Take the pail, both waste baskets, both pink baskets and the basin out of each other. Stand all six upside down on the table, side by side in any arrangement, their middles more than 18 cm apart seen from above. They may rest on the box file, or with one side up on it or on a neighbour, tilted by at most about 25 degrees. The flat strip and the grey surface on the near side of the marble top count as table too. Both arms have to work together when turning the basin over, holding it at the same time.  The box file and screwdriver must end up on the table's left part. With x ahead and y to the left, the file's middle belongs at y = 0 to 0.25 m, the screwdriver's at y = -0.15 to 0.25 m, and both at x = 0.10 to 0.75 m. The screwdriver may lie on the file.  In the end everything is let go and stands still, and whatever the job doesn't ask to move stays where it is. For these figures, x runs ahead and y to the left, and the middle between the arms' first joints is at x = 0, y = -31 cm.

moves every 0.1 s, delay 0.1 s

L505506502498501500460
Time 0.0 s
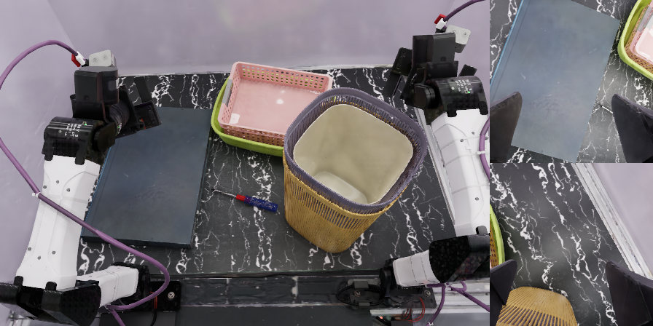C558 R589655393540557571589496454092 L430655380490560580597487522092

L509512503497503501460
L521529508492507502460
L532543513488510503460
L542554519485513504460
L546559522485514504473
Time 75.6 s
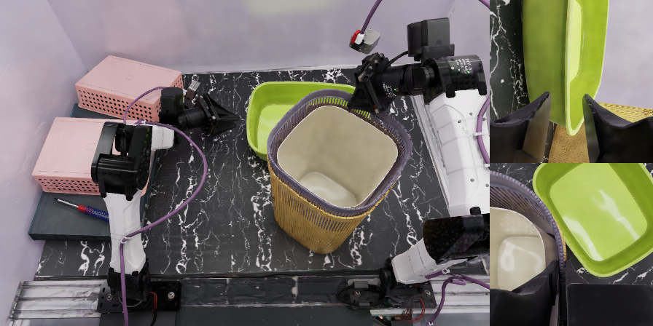C558 R547654386439562549563500578007 L485714422583528547532405501034

R465501492500511501494
R466502495500511501495
R470501499500511501495
R474501501500511501495
R483502503500510501495
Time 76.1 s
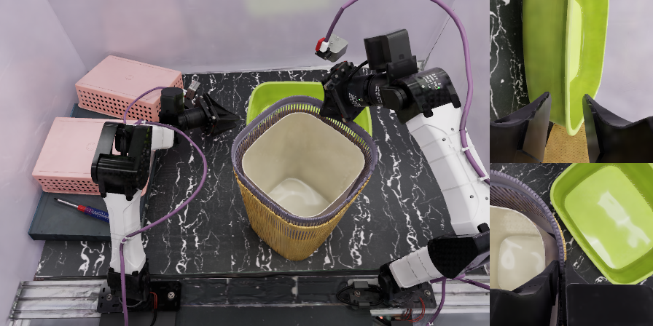C558 R532653381443563552567500574007 L485714422583528547532405501034

R489502504501509501495
R495502506501507501495
R498502507501505501495
R499501507501504501495
R499501507502504501495
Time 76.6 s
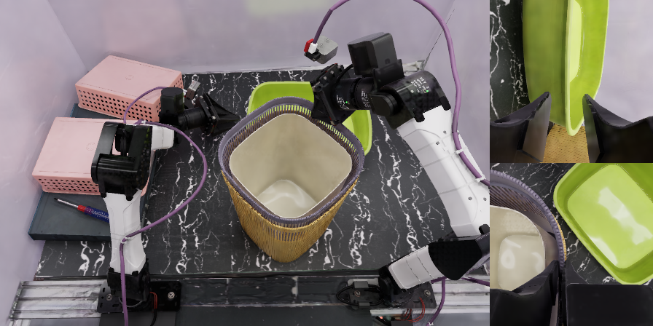C558 R528653380446564555571501570007 L485714422583528547532405501034

R499501507502504501495
R499501507502503501495
R499500506502503501495
R500499505
R500499504
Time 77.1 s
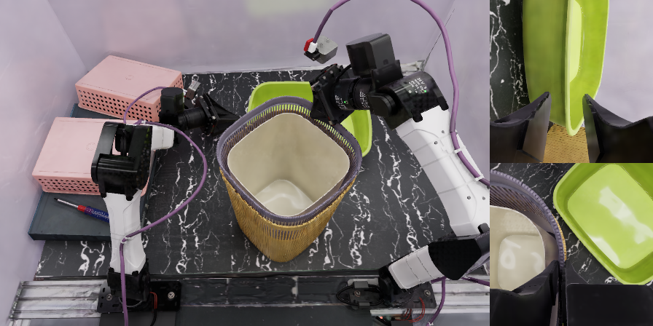C558 R528654381446564555573502569007 L485714422583528547532405501034

R501498504
R502498503
R503498502
R503498502
R502498502
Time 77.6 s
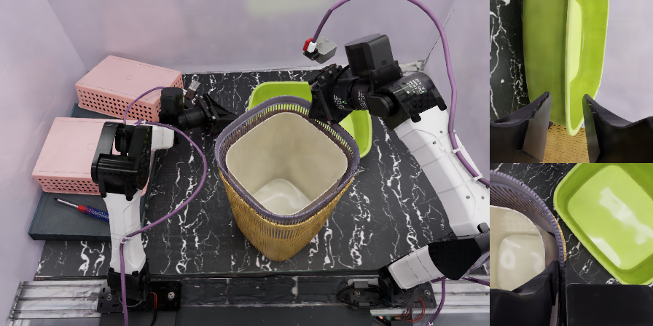C558 R527654381446563556573502568007 L485714422583528547532405501034

R503498502
R503498502
R503498501
R502498501
R502498502
R502498502
R502498502
R502498502
R502498501
R502498501
R502498501
R502498501501500499539
R502498501501500499539
R499498499500499501533
R493501490495496504500
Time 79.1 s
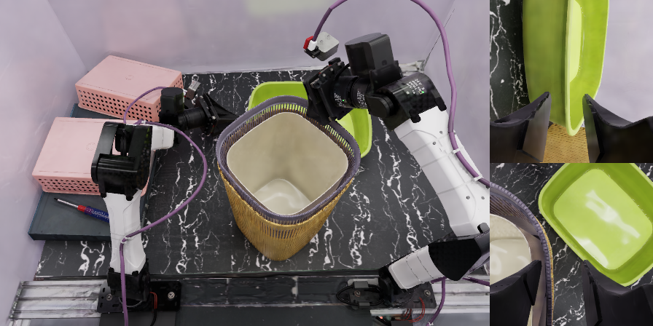C558 R530654385452561562576494565043 L485714422583528547532405501034

R491503486493495505500
R491503486493495505500
R491503486493495505500
R492503488494495504500
R494502490495496504500
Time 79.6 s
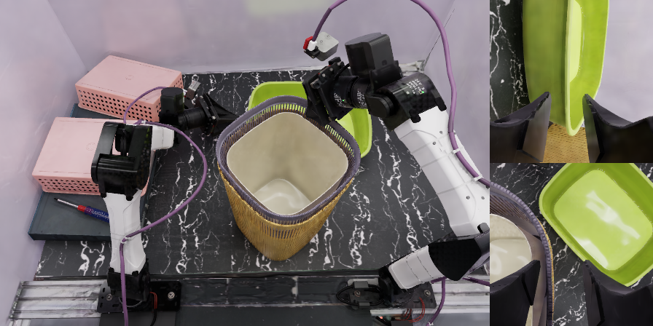C558 R529654384450562561575496566045 L485714422583528547532405501034

R496494493498498504500
R497487497501499504500
R499473499505500505500
R500463501508500507500
R501461502508501507500
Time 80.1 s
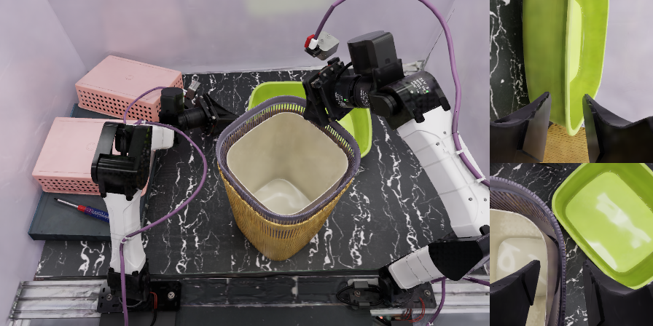C558 R527650382445560558573500569045 L485714422583528547532405501034

R502463502508501507500
R502474502505501505500
R501483502503501503500
R508493505500502502500
R515499509499503502500
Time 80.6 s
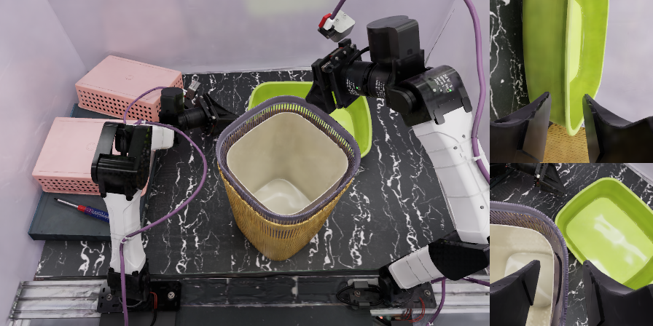C558 R528637381440550563573500569045 L485714422583528547532405501034

R535504517496505504500
R550505522493506506500
R564507526491507509500
R567508527490505510500
R562522527488503514500
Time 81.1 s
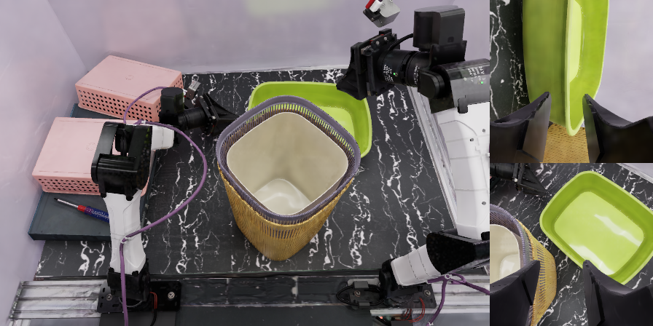C558 R547636388445548568581511557045 L485714422583528547532405501034

R557535526486502518500
R544555520484502523500
R534568518484502527500
R526576519485503531500
R524571520488506532500
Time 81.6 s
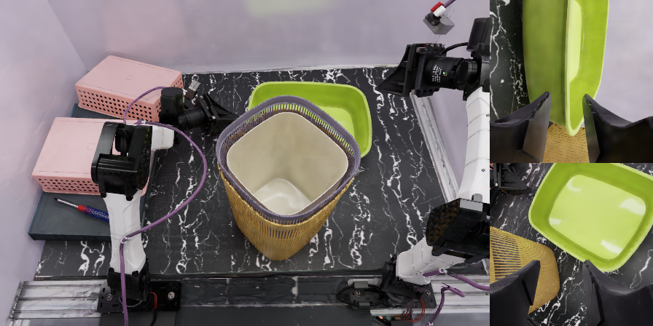C558 R570653396442549565581542541045 L485714422583528547532405501034

R526566522490508532500
R527566523491508532500
R528569525490509532500
R528574525489509533500
R523565525491509529500
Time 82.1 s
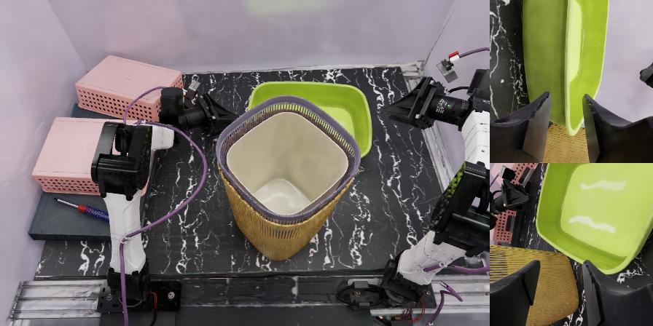C558 R581682402434537566561577517045 L485714422583528547532405501034

R519555525493508526500
R514546526496507522500
R511541527497507520500
R509545524497507518500
R508548521496507517500
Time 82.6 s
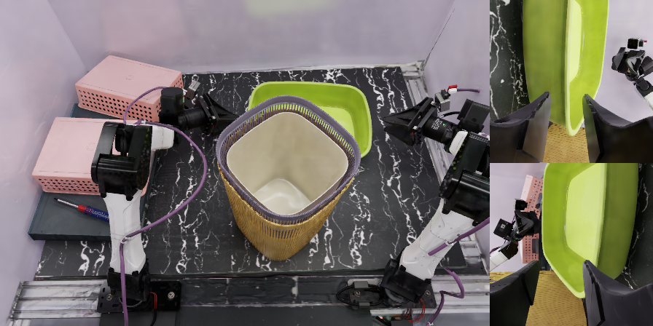C558 R588704411433526570535594500045 L485714422583528547532405501034

R505541513498505511500
R502533506500503506500
R500518500502501502500
R500510498
R499510497
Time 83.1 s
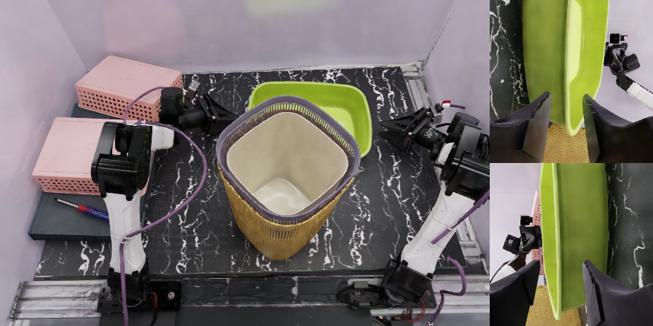C558 R590715416435520573524597495045 L485714422583528547532405501034

R498512495
R498513495
R497513494
R498513495
R498509496
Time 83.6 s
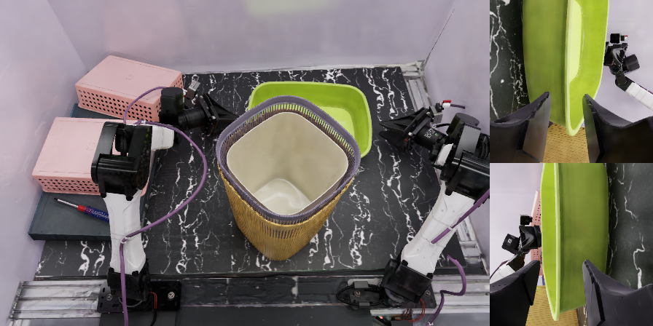C558 R590716416435519573524597496045 L485714422583528547532405501034

R500504498
hold
hold
hold
R499498501 L503501501500500500512
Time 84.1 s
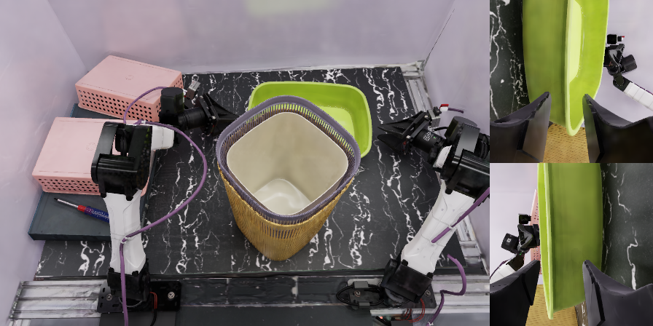C558 R589718415434519573523597495045 L485714422583528547532405501034

R497498502 L505503502500500500512
R492497505 L512506504500500499509
R486495507 L518509507
R482496512 L525512511501499498500
R477497516 L528516515
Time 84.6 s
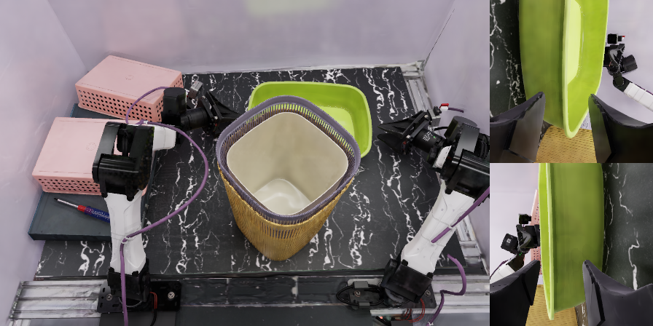C558 R589717415434519573523597496045 L487714422584528547532405500046

R479498519 L525517519
R484500520500504499500 L520516519
R491502518500505499500 L513512517
R496502517500505499500 L509509515
R491500512500501500500 L514506508501501498500
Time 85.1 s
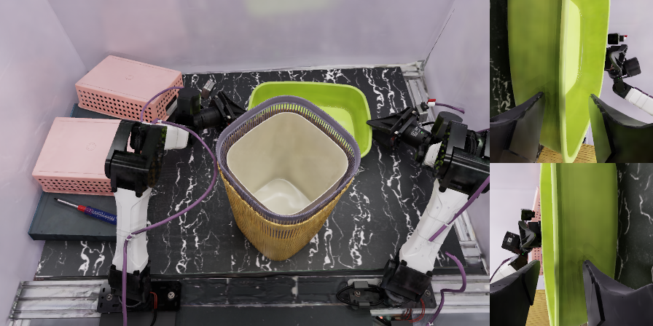C558 R581717419433519572523597496045 L495716425584527547531405500046

R484498508500497500500 L521504502502505497500
R479497503499494501500 L525504494501508497500
R473497499499491503500 L529504487500510497500
R470496497498490503500 L531504482499511496500
R468496496498488504500 L533503480499513496500
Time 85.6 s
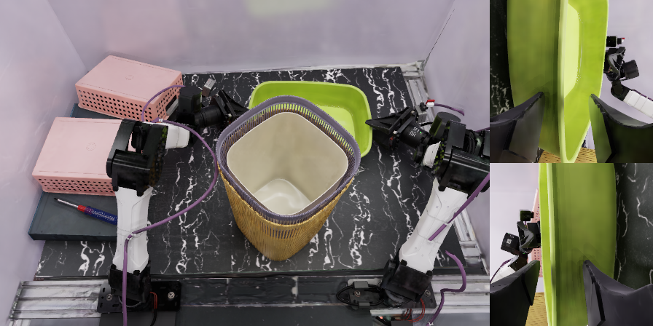C558 R581718419433519572522597496045 L495716427583527548531405500046

R468496496498489504500 L533503480499513496500
R468496496498489504500 L533503480499512496500
R468496496498489504500 L533503480499512496500
R468496496498489504500 L533503480499512496500
R468496496498489504500 L533503481499512496500
R468496496498489504500 L533503480499512496500
R469496496498489504500 L533503481499512496500
R468496496498489504500 L533503480499512496500
R469494498499489503494 L533502483500512496494
R470492501500489503494 L534501485501512496494
R469494498499489503488 L533502483500512496488
R468495495498488504488 L533502480499513496488
R468492495499488504488 L533499480500513496488
R468489496500487504488 L534497479500514495488
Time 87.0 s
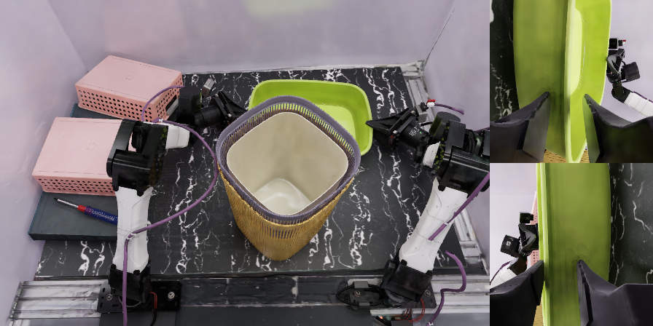C558 R582718420434519573523597495033 L495717427583527549531405500032

R468482498501486503488 L535489481501514495488
R468474499501485503488 L536482482502515495488
R465468500501482503488 L536473484504516495488
R463463499502481502488 L534466485505516495494
R459455500504476499488 L531457486508518496494
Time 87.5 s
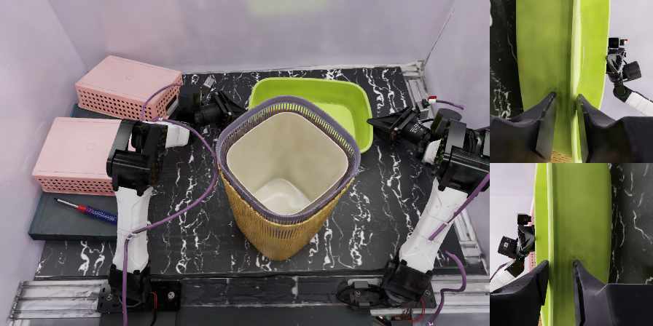C558 R583717422435520573525597496024 L495715428583528549532405500022

R455448500506472497488 L528449487511519498494
R449438505512467494488 L522443491516523500504
R442433506516463493489 L517440493520525501500
R433434506521460491490 L508440496526528502500
R426439505524458491491 L501445496530530503500
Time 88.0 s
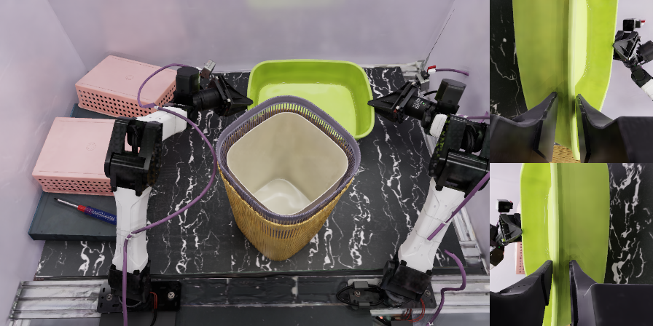C558 R581704433429523566540591512018 L494704434584527546537408487020

R425454498525459491491 L500453493534531505504
R426469492525460492494 L502460491537531506500
R435482478524464493492 L511474484539531508500
R444484470525467493495 L519484477540532508500
R451488465527471493493 L525494473540533508500
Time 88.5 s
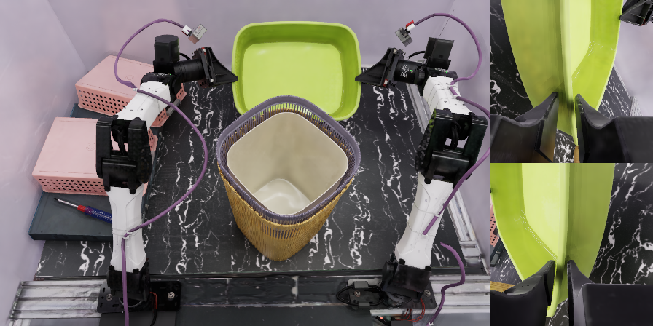C558 R570692442417523551552568552014 L485687440589522541543428446019

R453486464529472493504 L526497472541533508500
R454478468535472493500 L526499473542532507500
R455470469539473492500 L526500473542532506500
R457460472544473491500 L527497475545530506500
R458454475548474491500 L528494475546530505500
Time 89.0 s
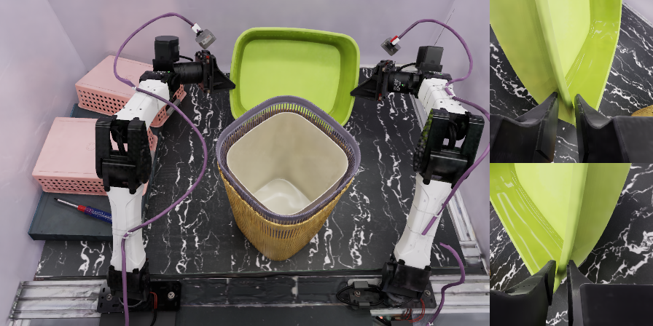C558 R568700437415527544552540576013 L484691438592524531538464415018

R461455478550474491500 L531493475548528505504
R463460480550475491500 L534490474549527504500
R467466484551476491500 L539490474550526504500
R471471486551477491500 L543489477553526503500
R475476488552479491500 L548492479555525502500
